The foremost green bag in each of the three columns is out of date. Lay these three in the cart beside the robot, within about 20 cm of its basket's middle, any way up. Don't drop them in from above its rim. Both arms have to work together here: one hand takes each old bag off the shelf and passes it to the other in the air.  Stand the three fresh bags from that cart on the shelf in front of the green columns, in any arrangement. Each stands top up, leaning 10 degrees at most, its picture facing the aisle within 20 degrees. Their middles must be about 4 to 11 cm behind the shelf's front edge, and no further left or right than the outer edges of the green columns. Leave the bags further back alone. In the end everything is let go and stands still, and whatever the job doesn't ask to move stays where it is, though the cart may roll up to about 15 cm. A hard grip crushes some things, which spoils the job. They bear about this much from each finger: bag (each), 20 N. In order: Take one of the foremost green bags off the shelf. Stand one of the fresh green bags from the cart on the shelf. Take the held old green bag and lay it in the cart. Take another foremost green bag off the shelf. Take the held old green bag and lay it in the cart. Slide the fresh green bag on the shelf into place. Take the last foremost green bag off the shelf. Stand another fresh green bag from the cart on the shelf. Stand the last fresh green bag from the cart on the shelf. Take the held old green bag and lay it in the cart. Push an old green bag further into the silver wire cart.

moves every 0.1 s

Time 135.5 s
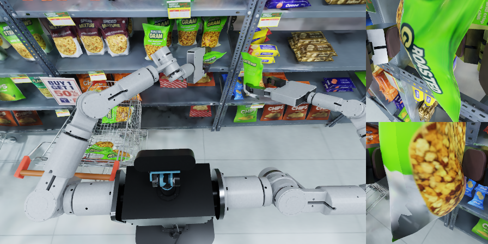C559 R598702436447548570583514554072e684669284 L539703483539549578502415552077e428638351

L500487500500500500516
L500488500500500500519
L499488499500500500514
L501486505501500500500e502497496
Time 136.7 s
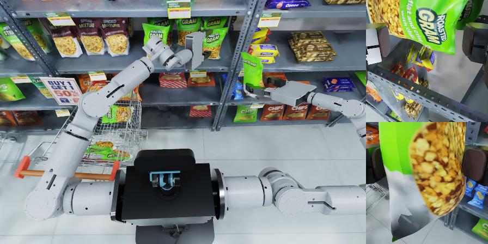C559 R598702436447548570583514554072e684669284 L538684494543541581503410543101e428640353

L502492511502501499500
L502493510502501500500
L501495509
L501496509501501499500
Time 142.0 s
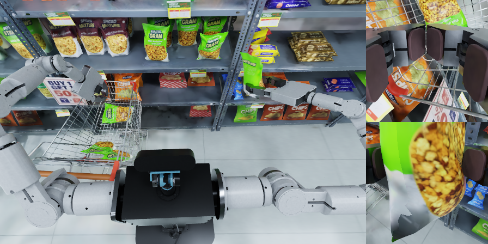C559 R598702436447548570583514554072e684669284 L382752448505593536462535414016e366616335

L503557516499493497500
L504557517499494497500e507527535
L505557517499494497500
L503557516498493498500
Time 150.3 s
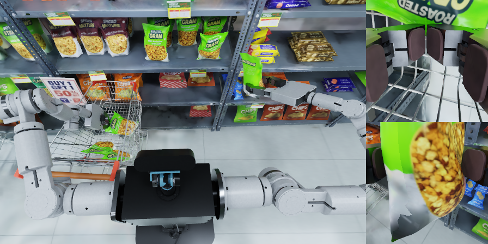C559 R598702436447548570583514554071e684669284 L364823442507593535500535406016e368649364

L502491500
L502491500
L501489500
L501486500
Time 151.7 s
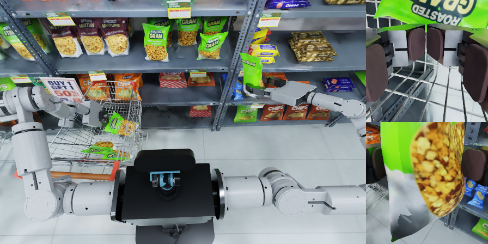C559 R598702436447548570583514554070e684669284 L364815442507593535499536407016e370644361

L479517503501499500500
L486522502
L494525500
L498526501
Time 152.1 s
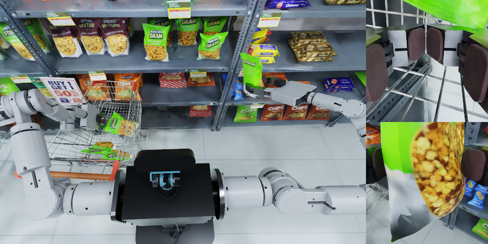C559 R598702436447548570583514554070e684669284 L357825443506593536499536407016e364650363

L506516496
L511506491
L511502487
L508502483
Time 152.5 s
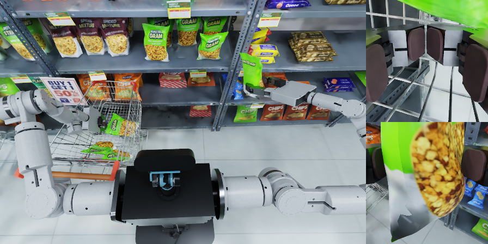C559 R598702436447548570583514554070e684669284 L359828439505593536499536407016e366652365

L507502483498500500500e511496500
L505502485496500500500
L505501486496500500500
L506501486496500500500e496496497
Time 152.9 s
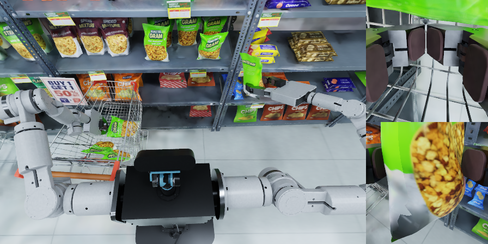C559 R598702436447548570583514554070e684669284 L362829432505595531499531405016e367650364

L503501492
hold
hold
hold
L502498500
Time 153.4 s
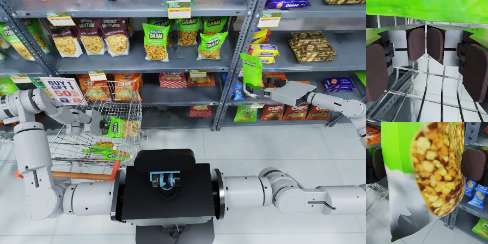C559 R598702436447548570583514554070e684669284 L363829431506595530499530405016e367650364

L504496499
L505493499
L505491500
L504491500
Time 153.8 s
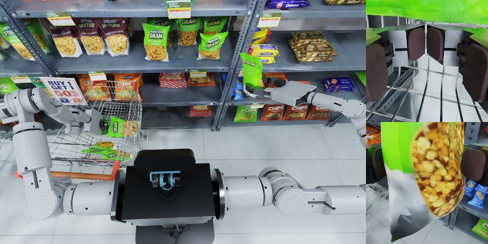C559 R598702436447548570583514554070e684669284 L364826431505595530499530405016e368647363

L503491500
L503491500
L502491500
L502488500500501499500
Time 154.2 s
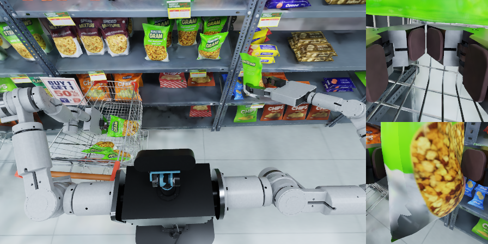C559 R598702436447548570583514554070e684669284 L365822431506595530499530405016e370644362

L503485500500502498500
L502485501
L502485501500501499500
L501491500
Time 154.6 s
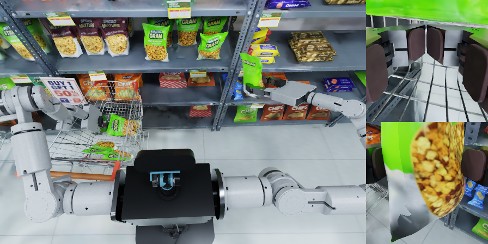C559 R598702436447548570583514554070e684669284 L366816431508595530498530405016e373640360

L499497501
hold
hold
hold
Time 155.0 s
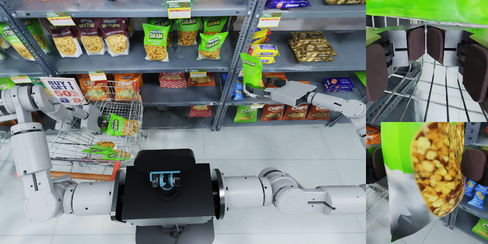C559 R598702436447548570583514554070e684669284 L366816431509595530498530405016e374640359

L503490499499500499500
L505479499499501498500
L507474501
L509473500499501499500
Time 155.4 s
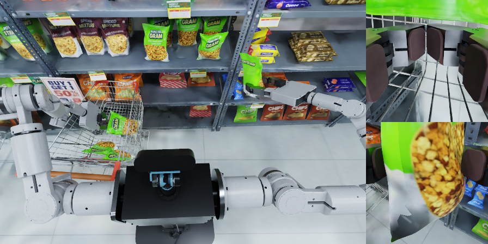C559 R598702436447548570583514554070e684669284 L369807430511595528498529404016e378635357

L511472501
L512473501499501499500
L515474500499501499500
L516475499499502499500
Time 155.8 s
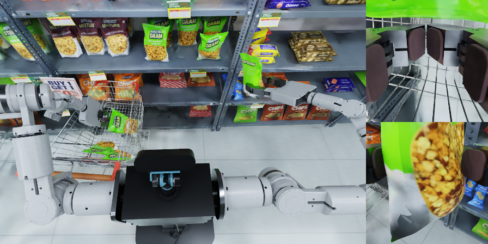C559 R598702436447548570583514554070e684669284 L376796429514596526498526404016e386630353

L519477499e511489490
L520479499499501499500
L523481499499501498500
L523483499499501499500
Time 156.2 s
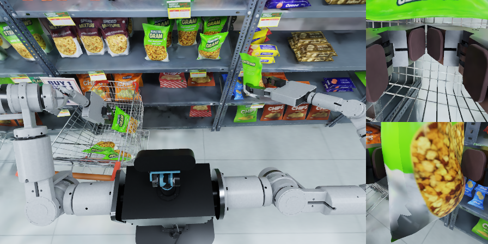C559 R598702436447548570583514554070e684669284 L386788429517596524497525403016e392626349

L524483499499501499500
L524484499
L522486499499501500500
L522488498
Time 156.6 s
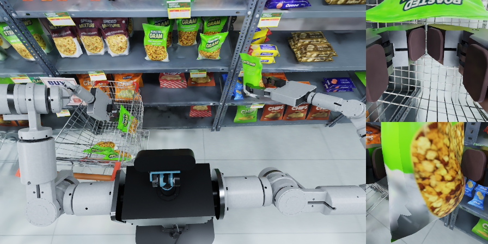C559 R598702436447548570583514554070e684669284 L396781429518596522496523403016e400623346

L521491499
L521492499e508494492
L520493499e505495493
L519494498
